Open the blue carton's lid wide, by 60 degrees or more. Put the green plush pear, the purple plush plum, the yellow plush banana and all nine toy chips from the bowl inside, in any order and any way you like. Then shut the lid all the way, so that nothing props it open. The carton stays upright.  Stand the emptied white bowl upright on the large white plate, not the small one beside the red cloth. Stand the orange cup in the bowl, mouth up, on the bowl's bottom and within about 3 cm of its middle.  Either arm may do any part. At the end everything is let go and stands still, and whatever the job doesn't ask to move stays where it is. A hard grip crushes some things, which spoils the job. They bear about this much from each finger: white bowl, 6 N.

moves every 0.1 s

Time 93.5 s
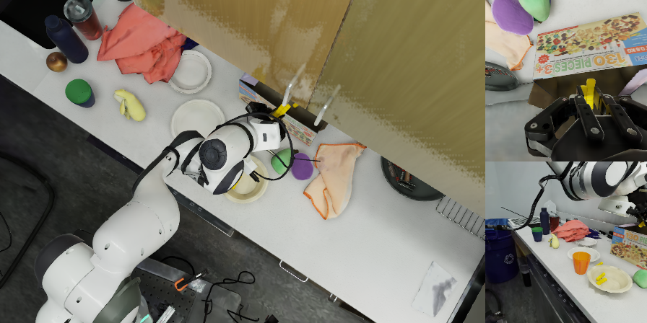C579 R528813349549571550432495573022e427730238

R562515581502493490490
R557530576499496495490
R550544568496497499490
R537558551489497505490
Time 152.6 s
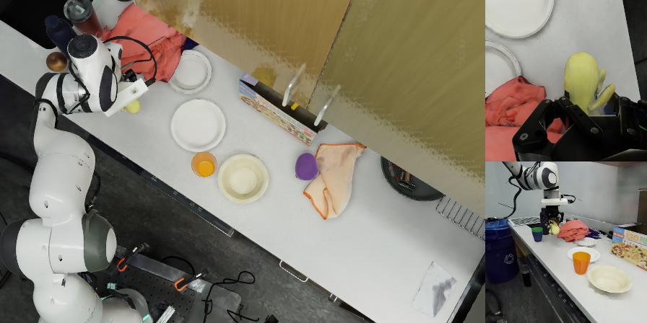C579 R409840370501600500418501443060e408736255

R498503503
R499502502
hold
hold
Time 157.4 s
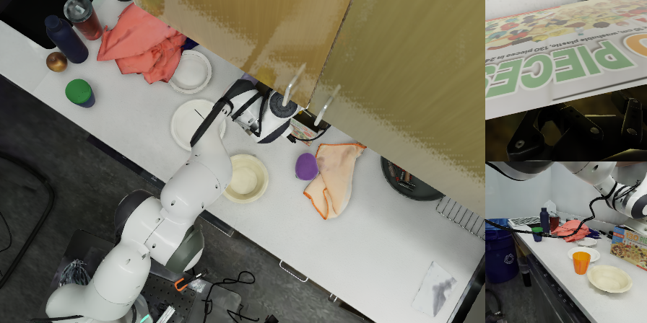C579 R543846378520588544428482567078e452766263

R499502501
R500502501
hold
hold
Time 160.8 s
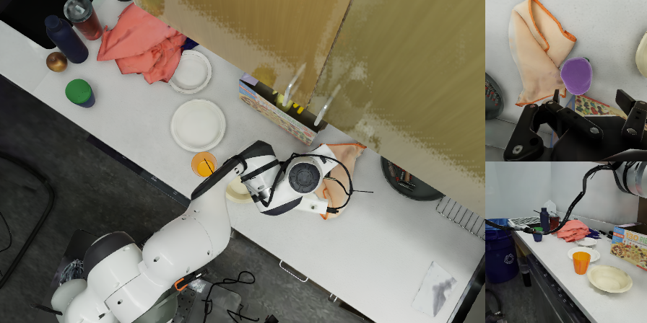C579 R546840313514596525402509520088e444736236

R507500494497499498500
R505500494497500498500
R504500493497500498500
R504500493497500498500
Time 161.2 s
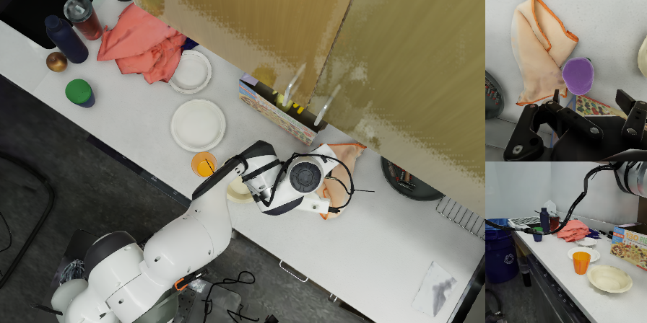C579 R547840313514596525402509519088e444736236

R503500494497501499500
R502500496
hold
hold
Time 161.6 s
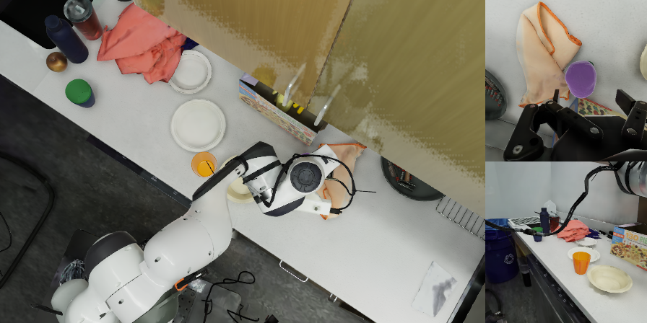C579 R548840311515596523402511519088e444736236

hold
R499500502
hold
hold
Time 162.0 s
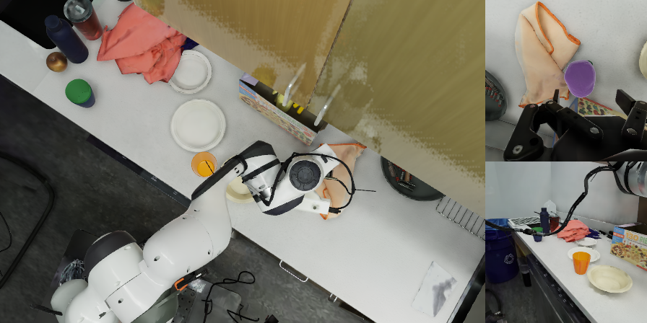C579 R548840312515596522403511520088e444737236

hold
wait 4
R505506505496499502500
R510512511492499505500
R515520516487500509500
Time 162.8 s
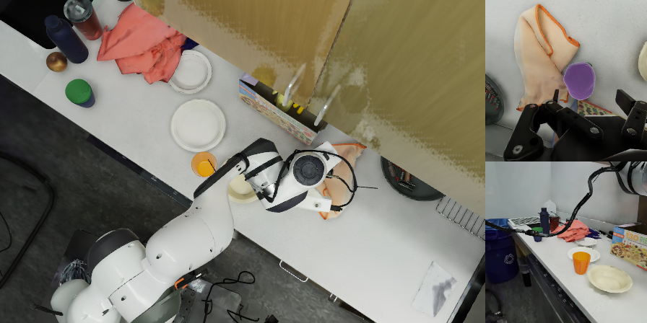C579 R548841312511598517402508519088e447739238

R519527521483500511500
R519535521484500510500
R519541520487500507500
R515545514493500504500
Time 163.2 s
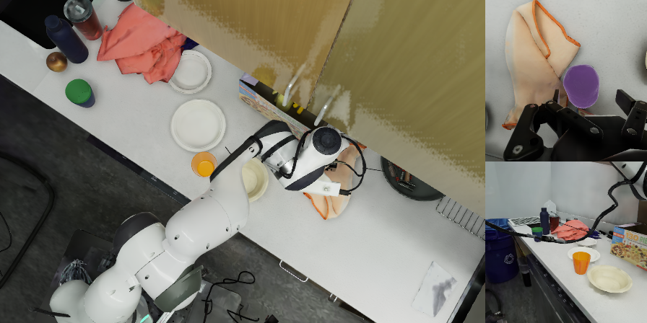C579 R550850316501600502402500518088e455751247

R511544508497500502500
R505534501
R500522497
R500510499
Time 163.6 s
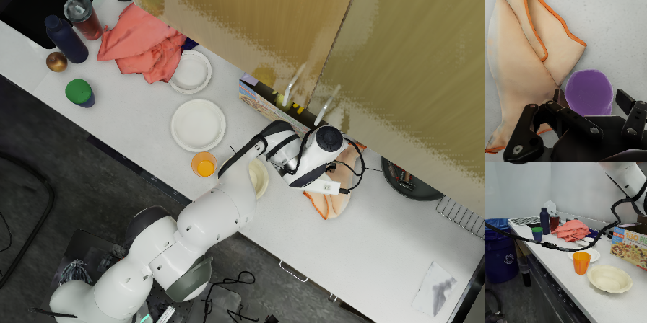C579 R551862316498600498402498518088e459759251

R500502501
R500500501502500498460
R500500501502500498460
R499500501502500498460
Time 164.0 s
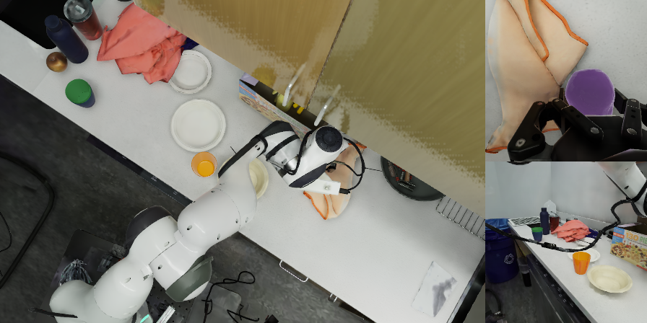C579 R552862316499600499402499518070e459759251

R498500500501500499460
R496499499501500500460
R496499499501500500460
R497498499500500500460
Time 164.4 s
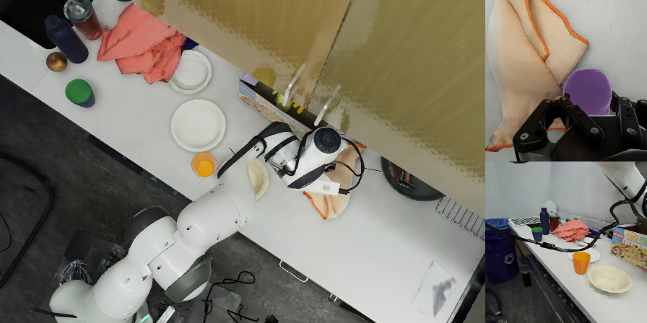C579 R552862316500600500402500518059e459758251

R497499499500500501460
R498499500
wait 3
R499487500
R499474500501500500490
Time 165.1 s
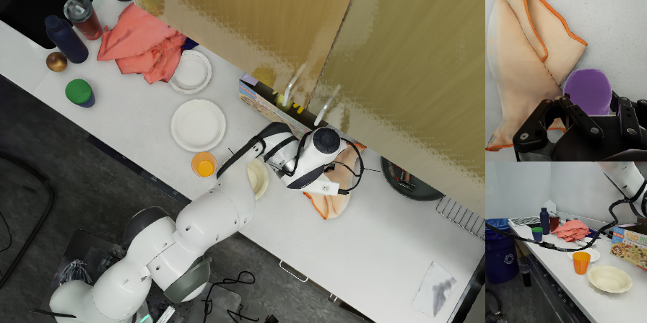C579 R551861316500600500402500518059e458756250

R497457496506500496490
R493444491512500493490
R490447487516500491490
R485454483518499490490
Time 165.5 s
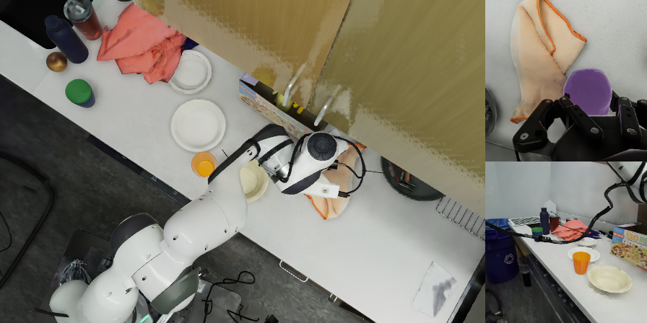C579 R552847316509599510402507520059e452747245

R484469483516498492490
R484481485513498494490
R488491491508498497490
R493497496505498498490
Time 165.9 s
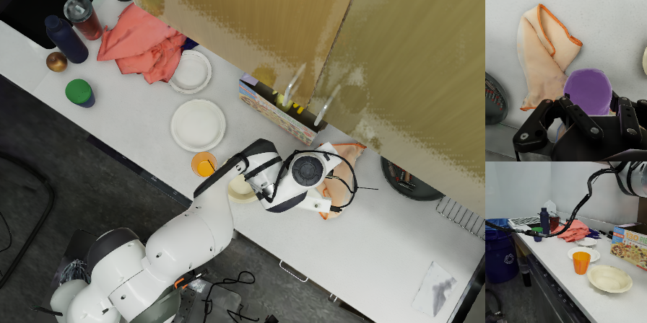C579 R548841311515597519403511521059e445738237

R497499501503498499490
R500499503503497499490
R502498504503497499490
R503497504503498499490
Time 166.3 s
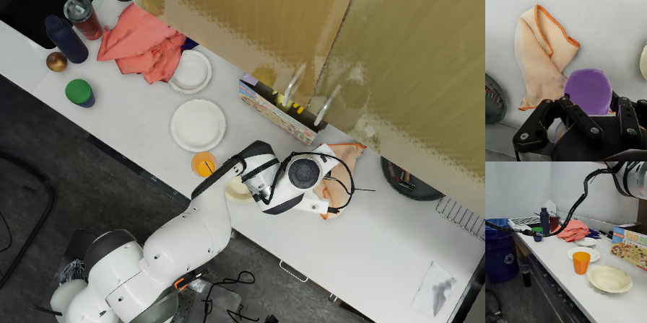C579 R547841311515597521403511521059e444737237

R503497503
R502498502
hold
hold
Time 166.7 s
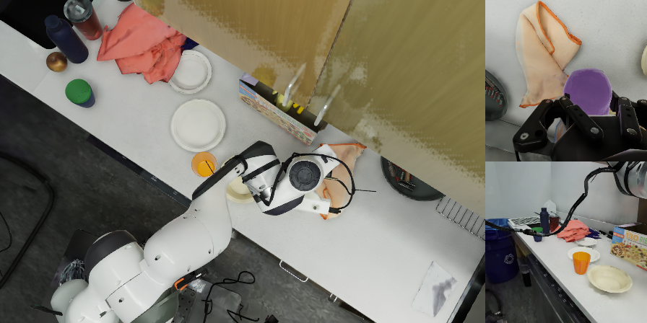C579 R548840312516596523403511520059e444737236

hold
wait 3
R496495506503503500490
R492489512505505499490
R483478522510511498490
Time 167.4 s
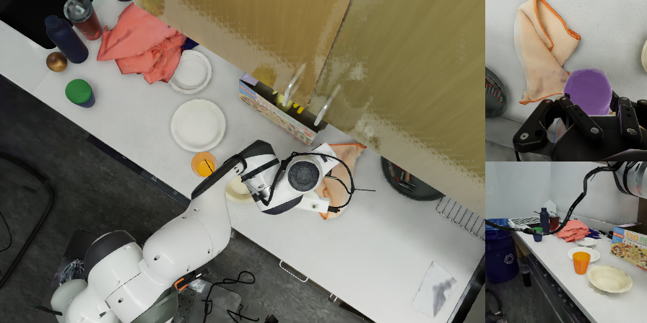C579 R548839314517595526403511522059e443736236

R474470530514516497490
R466464536517520496490
R461461538518521496490
R460461537518522497490
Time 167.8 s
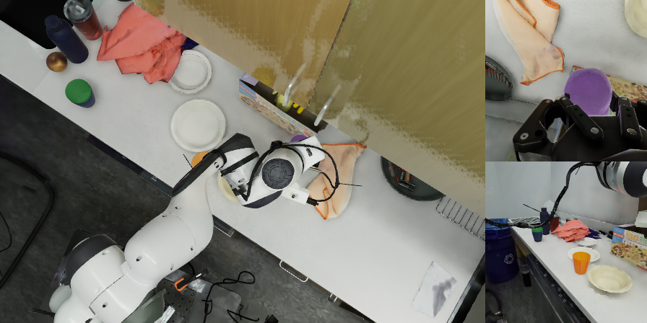C579 R541828327528588538409511540059e436732234

R460461536518522497490
R465462538519522497490
R469463540519522497490
R486471550517519496490
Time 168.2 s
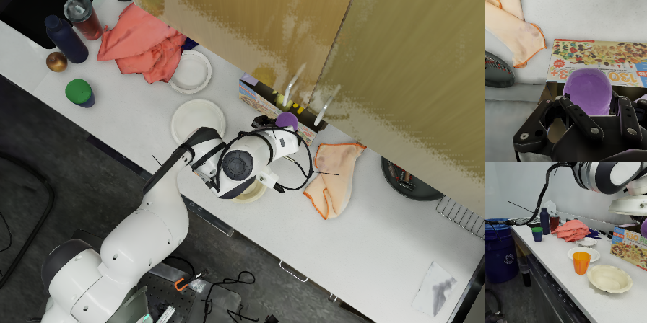C579 R531815341541577548420505560059e429729234

R501477560516517496490
R523490567512511496490
R543501574508507495490
R553518572504504496490
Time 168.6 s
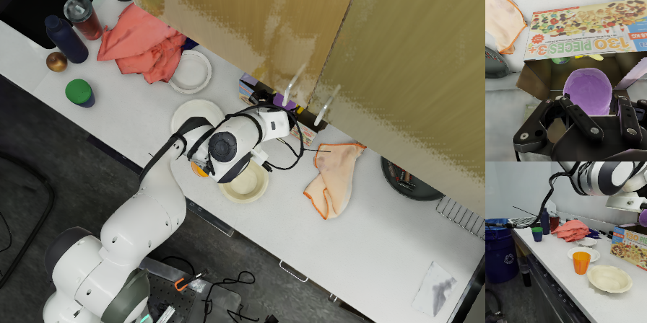C579 R533809357548569554427499568059e430733242

R555532570501503497490
R544550556498502500490
R534562544495502503490
R523563532491502508490
